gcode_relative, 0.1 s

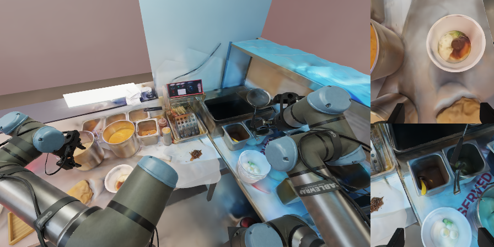R 380 -369 441, 50 -1 -87, -2 -100 0, 87. L 283 502 312, 18 -15 -97, -97 -20 -15, 88. Camera -81 -22 935, 70 4 -71, 4 -100 -1

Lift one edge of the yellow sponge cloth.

T2 G91 G1 X-8.4 Y13.2 Z-10.9 A2.0 B1.0 C-7.0 S87.6
